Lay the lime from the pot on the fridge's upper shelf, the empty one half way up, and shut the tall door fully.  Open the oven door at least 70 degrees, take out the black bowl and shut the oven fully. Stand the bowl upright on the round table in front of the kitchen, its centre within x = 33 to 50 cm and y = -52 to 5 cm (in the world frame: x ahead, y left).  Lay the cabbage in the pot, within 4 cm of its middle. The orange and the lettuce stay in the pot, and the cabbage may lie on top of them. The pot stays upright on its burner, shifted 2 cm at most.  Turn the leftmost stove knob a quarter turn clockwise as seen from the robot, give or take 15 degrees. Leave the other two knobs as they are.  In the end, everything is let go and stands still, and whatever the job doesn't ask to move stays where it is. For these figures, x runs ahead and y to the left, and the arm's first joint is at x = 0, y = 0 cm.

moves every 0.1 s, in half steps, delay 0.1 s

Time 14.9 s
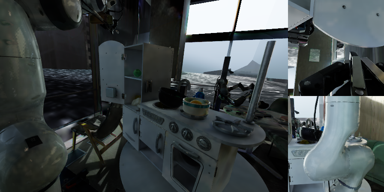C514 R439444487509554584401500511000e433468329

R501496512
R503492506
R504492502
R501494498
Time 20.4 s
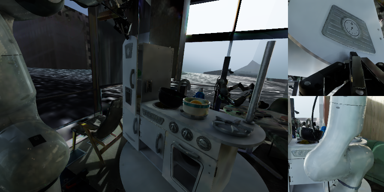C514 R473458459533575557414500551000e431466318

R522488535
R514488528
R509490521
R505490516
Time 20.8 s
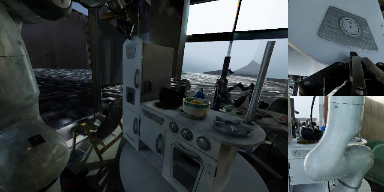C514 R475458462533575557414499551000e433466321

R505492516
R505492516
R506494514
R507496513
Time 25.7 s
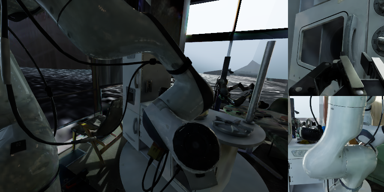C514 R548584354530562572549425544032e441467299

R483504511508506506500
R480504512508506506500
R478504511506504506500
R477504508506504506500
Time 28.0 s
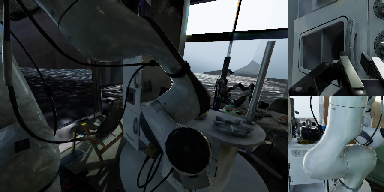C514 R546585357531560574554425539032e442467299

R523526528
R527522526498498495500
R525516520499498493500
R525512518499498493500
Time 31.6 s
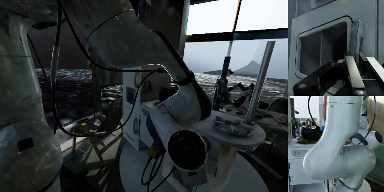C514 R549591363531561573552425541018e449467308

R503496499
R492496485490492506490
R484496471477484513490
R475496457466478516490
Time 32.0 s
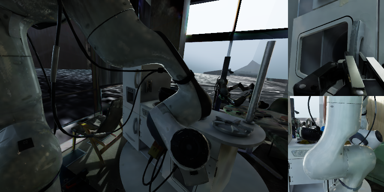C514 R548591362528563572551427545018e449467307

R473496449460476515490
R475496441456476511490
R477496438454474505490
R480494435452472501490
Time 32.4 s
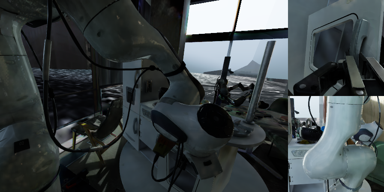C514 R545591356510579560547443567018e447467305

R485494435454470498490
R489492435453468495490
R493492437455466492490
R497490437458462489490
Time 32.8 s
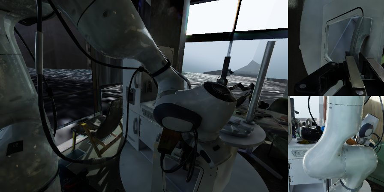C514 R542592346502593538532464588017e444467304

R499490438461458488490
R505490435474452489490
R508490434486444492490
R514490435496440495490
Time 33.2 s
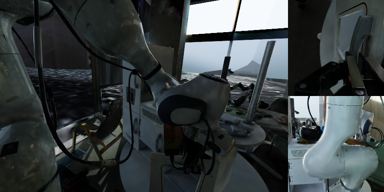C514 R543592337501598519510481598016e443466304

R517490434498438499490
R517490448500448500490
R515490458502458501490
R512490468502466501490
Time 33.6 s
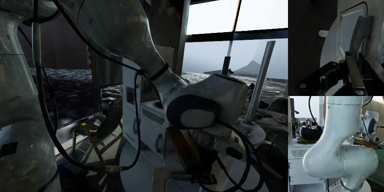C514 R545592329498599516484484597016e445467304

R510490473502472501490
R509490480504476502490
R508490481504478502490
R503490486504484502490
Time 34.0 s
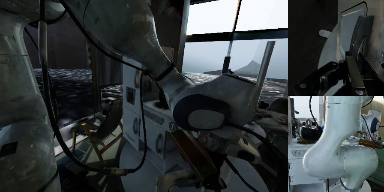C514 R547592325496599515472484595016e447467305

R500490491504490502490
R497490496504494502490
R497490496504494502490
R497490496504494502490
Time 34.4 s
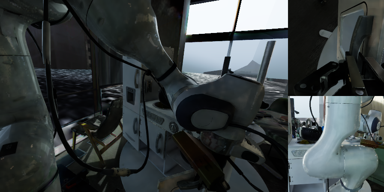C514 R548592324495599515469485594016e448467306

R497490496504494502490
R496490498504496502490
R496490500
R495490502
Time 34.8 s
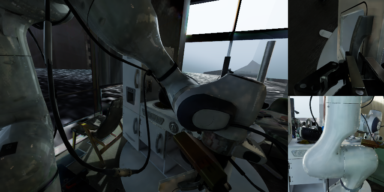C514 R548592324495599514467485593016e448467306

R495490502
R495490502
R495490502
R495490502
R495490502505500503514
R495490502505500503505
R495490502505500503505
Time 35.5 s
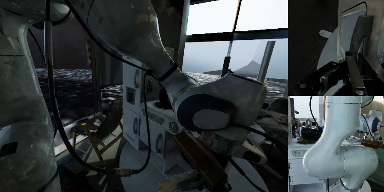C514 R549591323495599514467485593023e448467306

R489496508
R483510516
R480518521502494501500
R482520520
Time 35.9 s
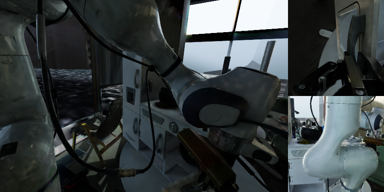C514 R549588322495599516468483593020e448467305

R486518518
R493512510
R501506503
R507502499
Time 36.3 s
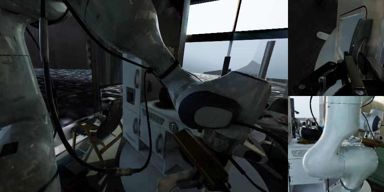C514 R546591324493598516466482592020e447467305

R508466493
R509432487
R495414504491508491514
R478406520479512484514
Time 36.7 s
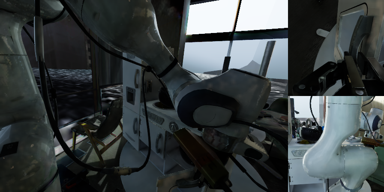C514 R548586325496598517466483592023e444467303

R456430545467520478512
R436458565460526472500
R427484572459528467500
R431500570457530461500
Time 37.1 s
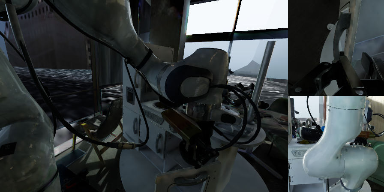C514 R543577334507600503471499596034e434466299

R440506566459530458500
R450508560460530456500
R467510557465528450500
R482512556470526446500
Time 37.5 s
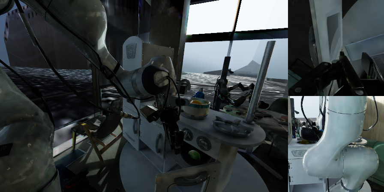C514 R532579348525595481485523596034e426466302

R501518548479520441500
R517526545485514438500
R535534537494508438500
R546540533501502442500
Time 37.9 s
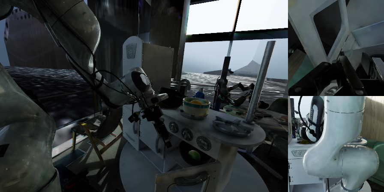C514 R530581357549581468501536593034e425466308

R554542526509498444500
R560542523513494446500
R566542521515490447500
R566544524517488448500
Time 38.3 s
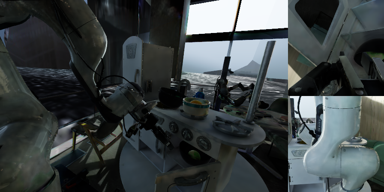C514 R536587361574562473508531595034e432466315

R570544526517488446500
R574542528519486442500
R557530528516490457500
R541520524512494473500
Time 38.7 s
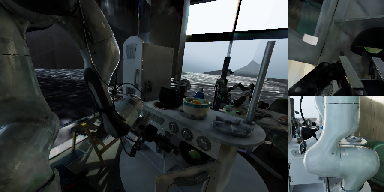C514 R543594362588543482508524597034e442467321

R531504523508498484500
R531488523507498488500
R531482523507498488500
R530484520506498489500
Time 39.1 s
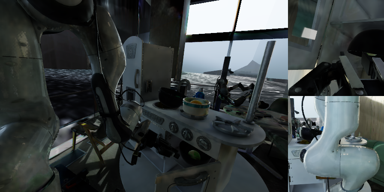C514 R543596363590541483509522597034e448468324

R524492515505498491500
R516500508
R508504502
R503504499
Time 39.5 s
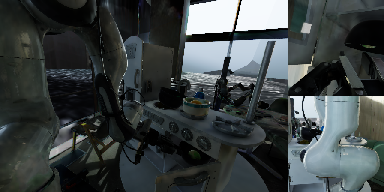C514 R547594366592537485508519598034e449469324

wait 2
R499496497
R499496497
R499496497
R498496499
R498496499
R498496499
R498496499
R524502493505500498500
R552508487512498495500
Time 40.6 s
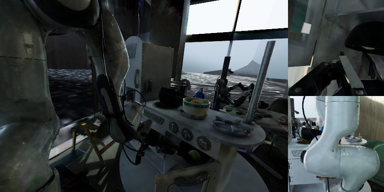C514 R547594366592537485508519598034e451469324

R576516481517500493500
R588528479519502494500
R584540486519504499500
R580546495518504500500
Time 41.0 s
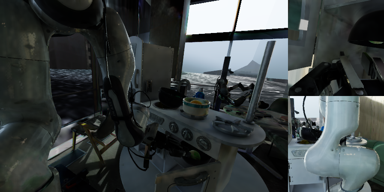C514 R557593363594533489508511599034e455470324

R568544500515504501500
R558542501512504502500
R549538501510504503500
R543534500510504503500
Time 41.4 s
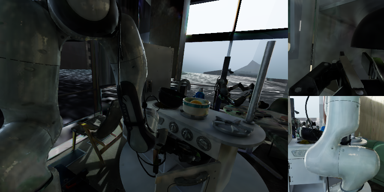C514 R566597362594533489510504599034e463473325

R536530501507504504500
R531528501505502503500
R522524501
R513522500
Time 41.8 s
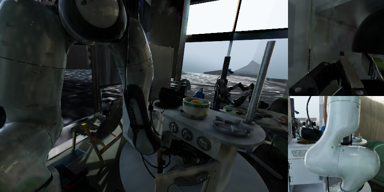C514 R571599361594533489511501599034e467475325

R507520499
R504518500
R504516500503500504466
R504516500503500504466
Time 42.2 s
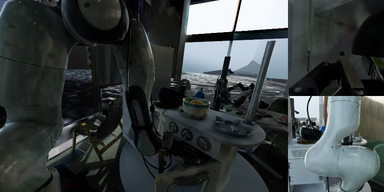C514 R571599361594533489511501599033e468476325

R504514500503500504469
R504512502501500503478
R500508504501500503487
R497506505501500503495
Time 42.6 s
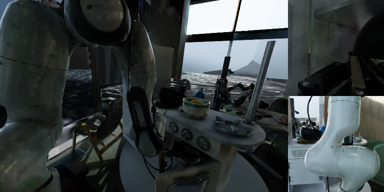C514 R572600361594533489512500599004e469476325

R495508504e506502494
R494508503e506502494
R495508502
R495508502
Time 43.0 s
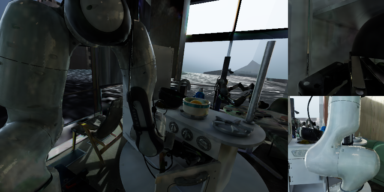C514 R573600361594533489512499599003e470476325

R495508502
R495506502
R496506500
R481504492
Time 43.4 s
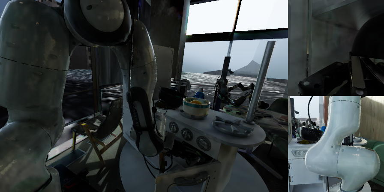C514 R572600362594534489512498599003e470476325

R468500483495500502498
R454496476495500502498
R441494466492500502498
R445492466493500501498
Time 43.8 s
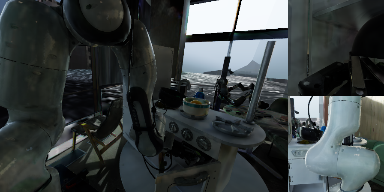C514 R571601361593534490511499599003e469476324

R455492469
R468490474
R476488476
R480488478
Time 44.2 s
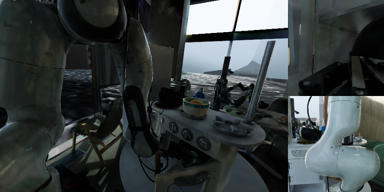C514 R567601360593535490510501599003e467475324

R482488479
R484488480
R491486484
R495486488
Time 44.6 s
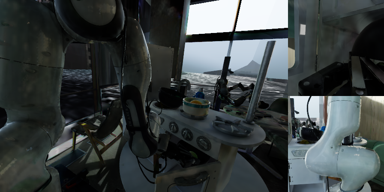C514 R565601359593535490510502599003e466474324

R500486491
R503486495
R507486499
R508486502
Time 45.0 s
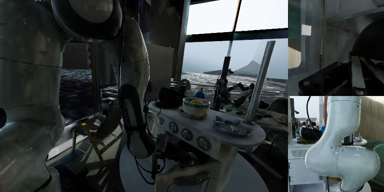C514 R564601357593535489511502599003e465474324

R510486503
R509488505
R507490504
R507494504
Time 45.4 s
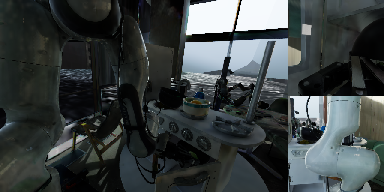C514 R564600357593534489512502599003e464473323

R505498503
R503500504
R503502504
R503502504
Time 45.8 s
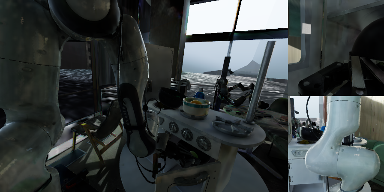C514 R565599357593534488512502599003e464473323

R503502504
R504504502
R502504501
R502504501
R502506501
R502506501
R475504491499510502498
R449504482496520503498
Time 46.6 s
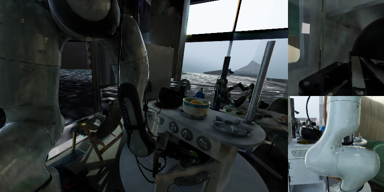C514 R565599357593534488512501599003e464473324

R422500477495526502498
R403498473493528501498
R388492468491530500498
R379484463491532500498
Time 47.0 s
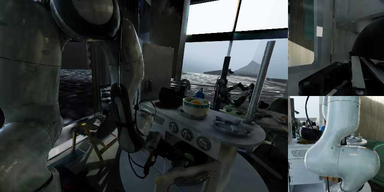C514 R554601354589535472529503596003e461473326

R369484460490534502498
R366482458490536502498
R365486464491536500498
R367492472494534499498
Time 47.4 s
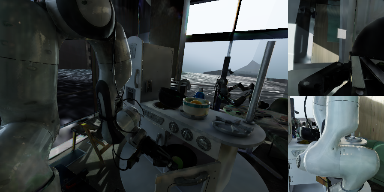C514 R537602350582536455546506589003e457472329

R369508491494534499498
R368524505495534497498
R376546525496532498498
R384566543499532497498
